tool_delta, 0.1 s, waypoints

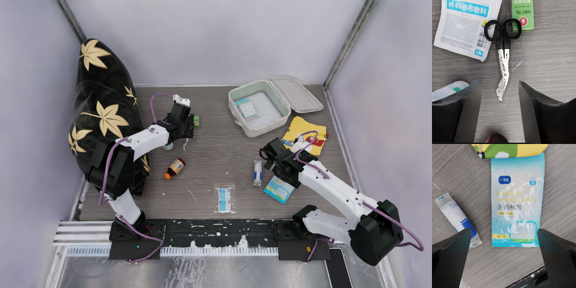R 238 843 372, 30 83 47, 81 4 -59, 86. L -160 859 582, 2 72 70, 100 4 -6, 47. Camera 947, -2 86 51, 100 2 0

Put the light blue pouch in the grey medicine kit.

R495524501494503499501 L503501499499501500499
